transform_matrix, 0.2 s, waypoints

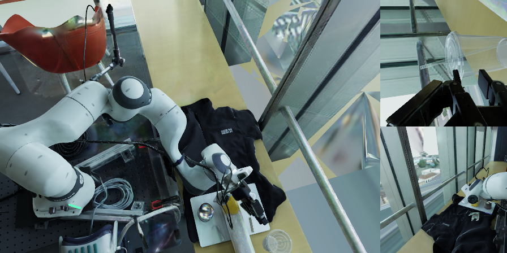R 656 -275 125, 38 -90 -23, -9 21 -97, 26. Camera 361 -319 1133, 11 44 -89, 97 -25 0
matrix: -0.919 -0.091 0.383 0.656 -0.393 0.209 -0.895 -0.275 0.001 -0.974 -0.228 0.125; gripper: 0.026

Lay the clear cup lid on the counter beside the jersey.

matrix: -0.921 -0.093 0.378 0.654 -0.389 0.210 -0.897 -0.275 0.004 -0.973 -0.230 0.126
